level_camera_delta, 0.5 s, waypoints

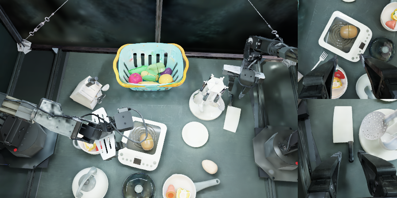R 344 972 460, -17 81 -57, -96 -2 27, 32. L -86 855 251, 48 87 14, 29 0 -96, 45. Camera 1020, 0 91 41, 100 0 0

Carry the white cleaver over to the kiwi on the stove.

R496530500500502500499 L500500500500500500499
